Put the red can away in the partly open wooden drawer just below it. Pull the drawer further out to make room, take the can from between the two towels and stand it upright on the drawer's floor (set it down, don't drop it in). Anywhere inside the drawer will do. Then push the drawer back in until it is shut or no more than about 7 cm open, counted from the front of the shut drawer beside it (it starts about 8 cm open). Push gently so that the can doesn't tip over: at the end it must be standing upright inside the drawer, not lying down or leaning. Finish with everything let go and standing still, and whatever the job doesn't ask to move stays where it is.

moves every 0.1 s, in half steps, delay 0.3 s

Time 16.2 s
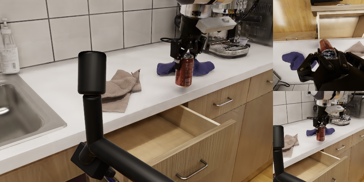C524 R539572459491599510421499438058e583460350

R498504506
R498504506
R499506504
R499506504
R499504504
R499502504
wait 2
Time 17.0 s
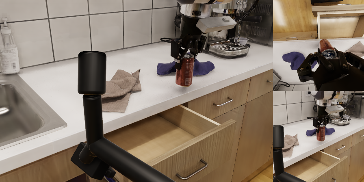C524 R539572460491599510421499438058e583460350

hold
hold
hold
R497500480
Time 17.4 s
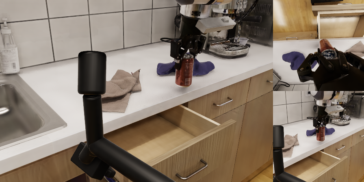C524 R539572460491599510421499438058e583460350

R494498462
R490498433
R487494406
R485490397
R486492389504504501490
R488498385506504502490
R490506384506504502490
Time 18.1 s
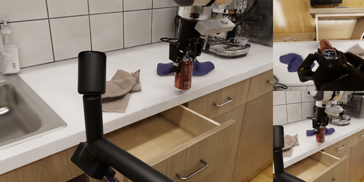C524 R537573454492599508422499437058e583459348

R494530396506504502490
R496552409506504502490
R499566425506504502490
R500580447504504501490
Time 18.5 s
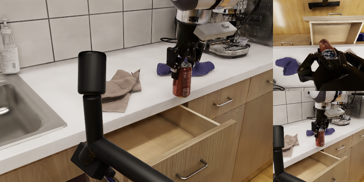C524 R534575439492599508422499437058e585455340

R501588466504504501490
R498594482503504503490
R497572490503504503490
R496574494503504503490
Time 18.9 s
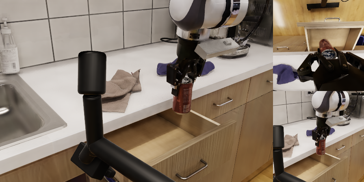C524 R534584431492599509422499437058e584454339

R493578495503504503490
R493588495503504503490
R494598494503504503490
R494604494503504503490
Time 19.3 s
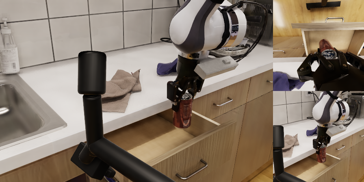C524 R535596430492599509422500437058e581458345

R493578495503504503490
R491560497
R489546500503504503490
R489532502502504505490
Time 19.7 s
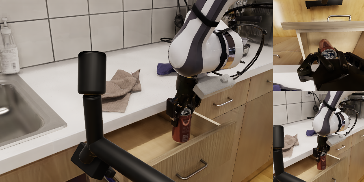C524 R535611430493599509422500437058e577463353

R489526500502504505490
R489518500502504505490
R491512501502504505490
R492504499502504505524
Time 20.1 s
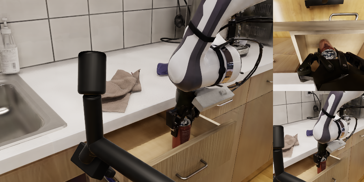C524 R535617430493599509422500437058e575467357

R494504498501504503524
R494504498501504503524
R495506496501504503518
R496506494501504503510
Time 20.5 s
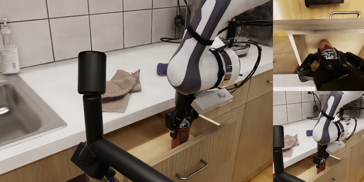C524 R535618430493599510422500437064e574468358

R498506493
R500504494
R502502494
R504500495
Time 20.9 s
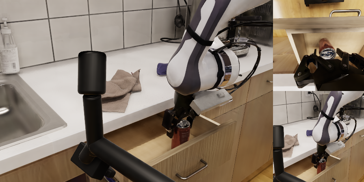C524 R534619430492599511422500438082e574468358

R503498497
R503498497
R501496498
R501496498
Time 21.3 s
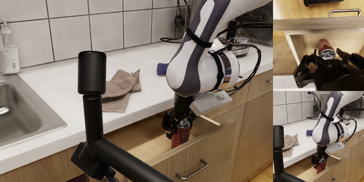C524 R534619430492599511421500439082e574468358

R501466498
R501436498
R508390490
R517356476
R518380472
R518418472
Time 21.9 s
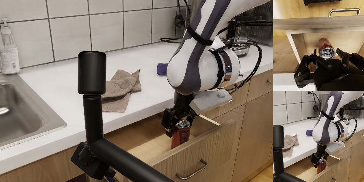C524 R533616431491599512421500439082e575467357

R515460476
R513490481
R508500490
hold
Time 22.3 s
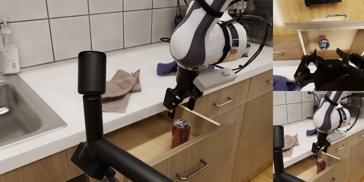C524 R534600429490599512421500439082e580459347

R501498504
R500496506
R499496508
R499496508
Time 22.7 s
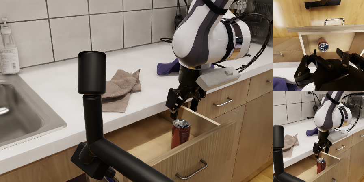C524 R536600427491599510421499439082e581458345

R499498508
R498498506
hold
hold
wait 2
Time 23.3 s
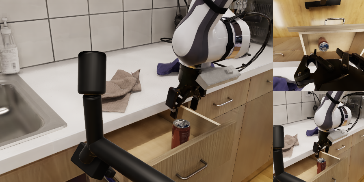C524 R536600428491599511421500439082e581458345

hold
R505504480
R511502462
R520502433500500500490
R527498412501500503490
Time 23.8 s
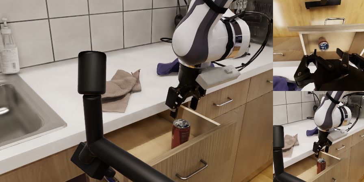C524 R536599428491599511421500439082e581457344

R529494400503500503491
R529490394503500503493
R528488391505500504493
R527488389505502504493
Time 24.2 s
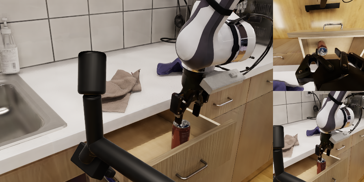C524 R539601419493599509421499438072e583456341

R521488412505502504500
R522498414505502504490
R521510416505500504490
R524520409505500504492
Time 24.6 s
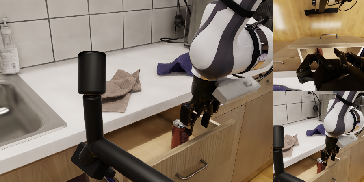C524 R543601407493599508421499438064e586453334

R518518426505500504500
R512536443505502504491
R506554460505502504491
R504576465505502504491
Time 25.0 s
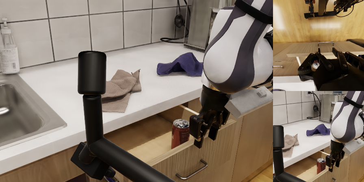C524 R547604393493599508422500438054e587451330

R500570475
R497584484501502503493
R494590494501500503493
R491598501503500503495
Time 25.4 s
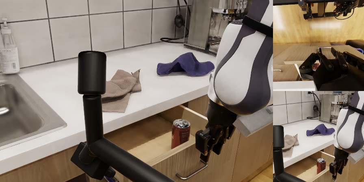C524 R548610389492599510421500438045e585452332

R486596510
R482592515
R476566525503500503500
R469542534505500504500
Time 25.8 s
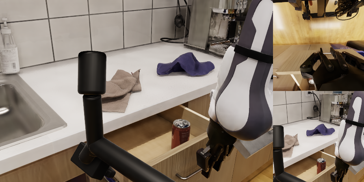C524 R549621387492599510421500438038e579458344

R461522544508500507500
R457510550510500508500
R446506562510500508500
R439506570512500508500
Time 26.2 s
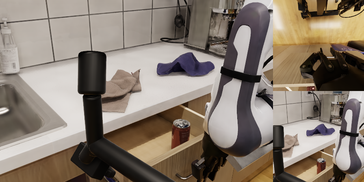C524 R547630389492599510421499439039e573465354

R442504567512500508500
R432504578511500510500
R428504585513500511500
R436504573512500508500
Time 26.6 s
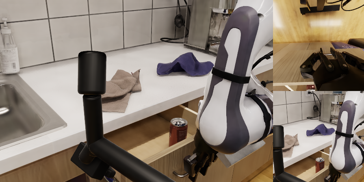C524 R541630397489599513421500438039e571468356

R432502578511500510500
R428502583511500510500
R439502570510500508500
R435502577512500508500
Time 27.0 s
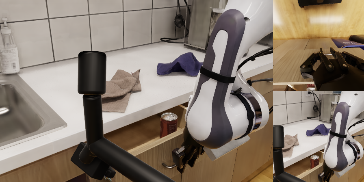C524 R535630405486598517421500438039e569471359

R431502582511500510500
R439502570512502508500
R435502577512502508500
R431502582512500508500
